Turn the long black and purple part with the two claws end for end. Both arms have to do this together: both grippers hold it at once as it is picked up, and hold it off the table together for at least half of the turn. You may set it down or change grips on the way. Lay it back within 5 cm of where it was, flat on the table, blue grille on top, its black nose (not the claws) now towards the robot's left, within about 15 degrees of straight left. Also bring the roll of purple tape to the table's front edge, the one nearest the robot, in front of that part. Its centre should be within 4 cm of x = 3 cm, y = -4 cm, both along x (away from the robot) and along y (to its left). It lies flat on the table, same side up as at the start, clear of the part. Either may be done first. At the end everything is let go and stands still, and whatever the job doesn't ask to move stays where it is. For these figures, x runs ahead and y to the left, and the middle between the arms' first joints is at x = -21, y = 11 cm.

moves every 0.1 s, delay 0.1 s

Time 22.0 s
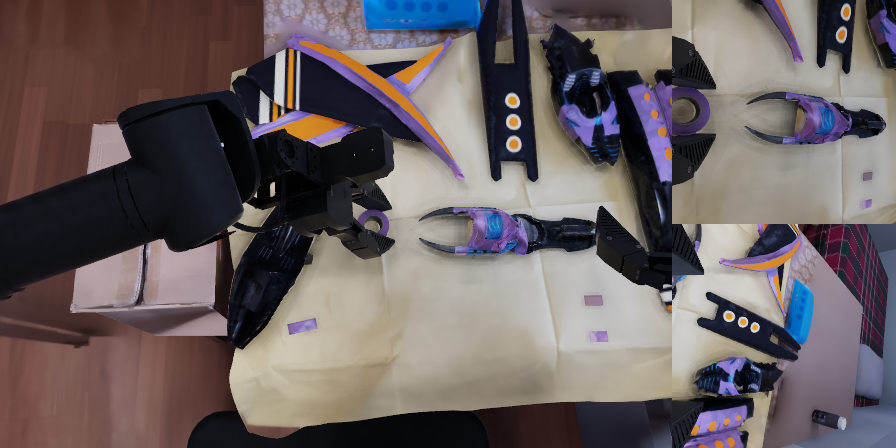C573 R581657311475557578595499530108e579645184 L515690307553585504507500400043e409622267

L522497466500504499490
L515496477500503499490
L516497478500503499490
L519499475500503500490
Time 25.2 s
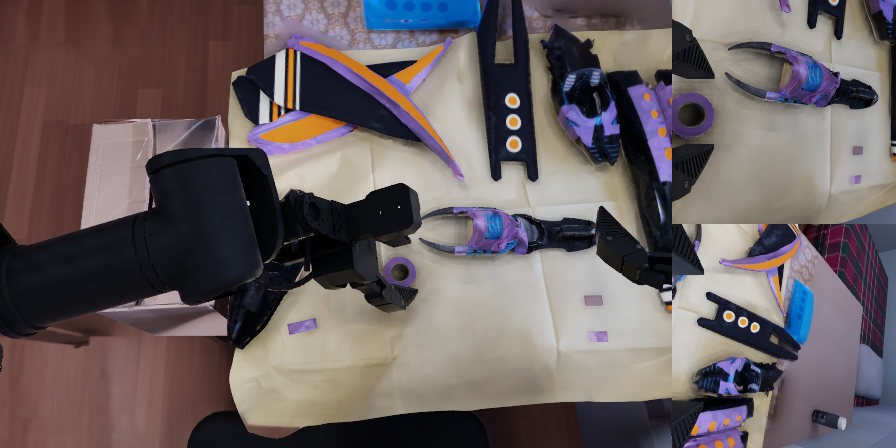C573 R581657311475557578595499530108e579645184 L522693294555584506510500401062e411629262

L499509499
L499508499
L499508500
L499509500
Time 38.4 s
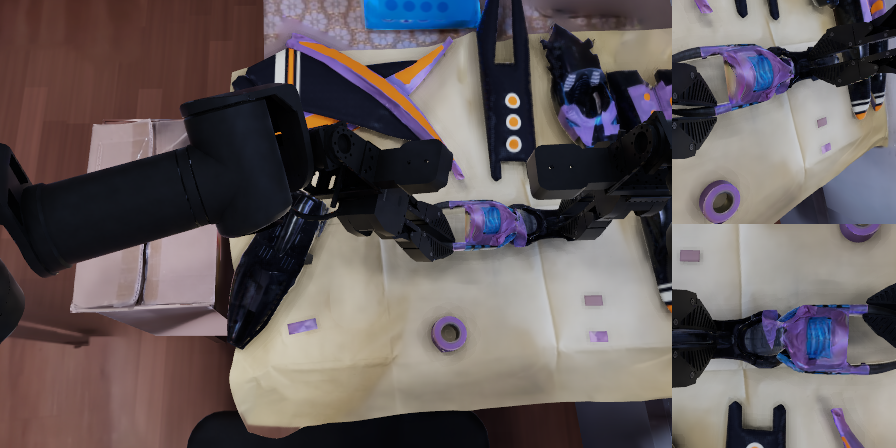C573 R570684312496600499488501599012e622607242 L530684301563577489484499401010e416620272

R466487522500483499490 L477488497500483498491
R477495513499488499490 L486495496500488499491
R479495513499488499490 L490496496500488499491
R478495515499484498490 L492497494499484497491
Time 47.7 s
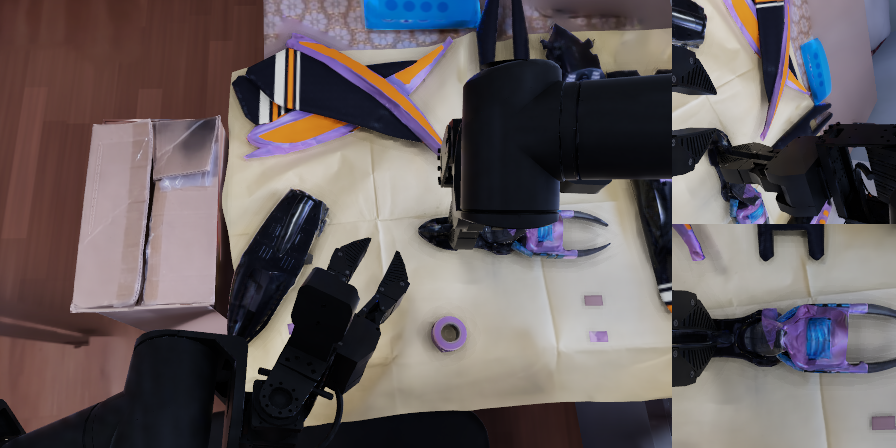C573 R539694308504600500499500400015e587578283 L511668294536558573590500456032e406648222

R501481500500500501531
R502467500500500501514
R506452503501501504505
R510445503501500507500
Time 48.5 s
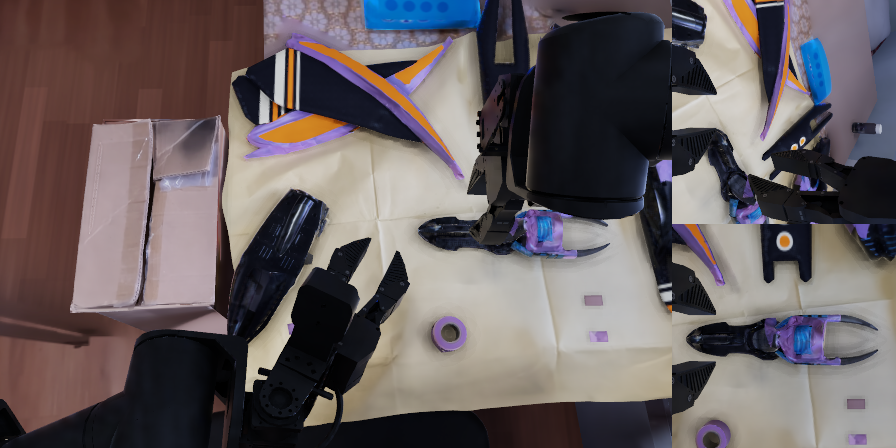C573 R542674308497600500499500400045e597567277 L511668294536558573590500456032e406648222

hold
hold
hold
hold
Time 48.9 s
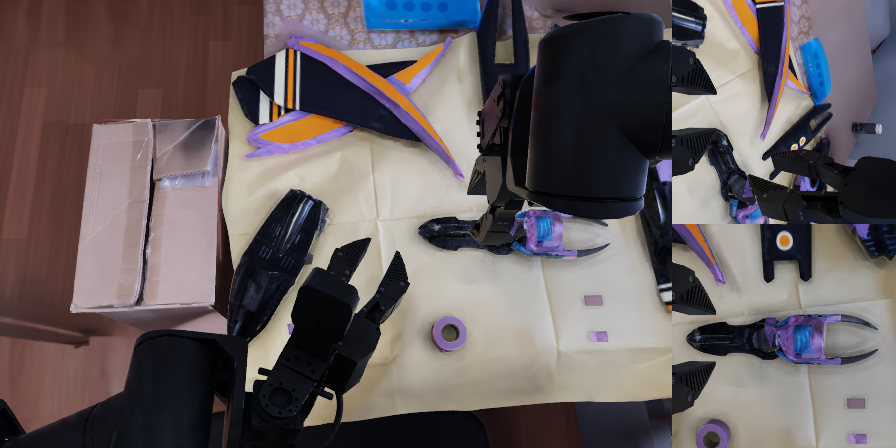C573 R542674308497600500499500400045e597567277 L511668294536558573590500456032e406648222

hold
hold
hold
hold
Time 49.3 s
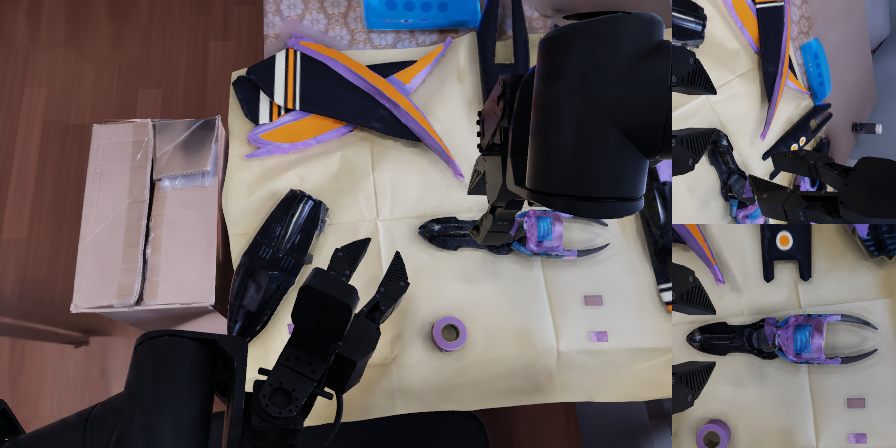C573 R542674308497600500498500400045e597567277 L511668294536558573590500456032e406648222

hold
hold
hold
hold
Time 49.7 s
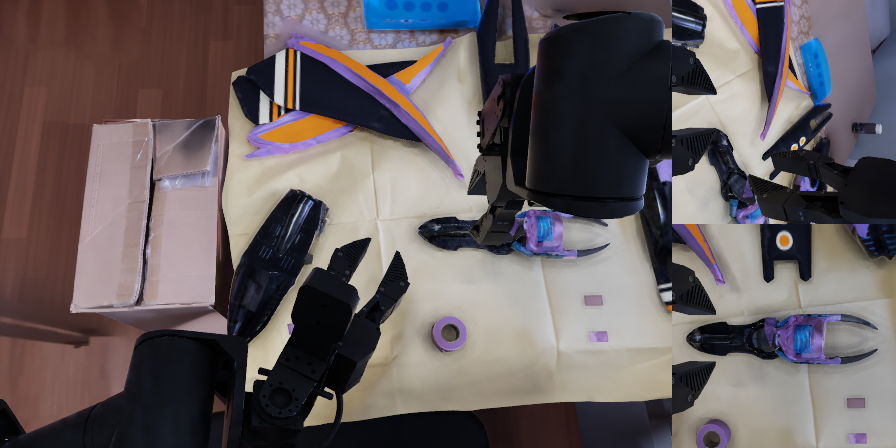C573 R542674308497600500498500400045e597567277 L511668294536558573590500456032e406648222

done
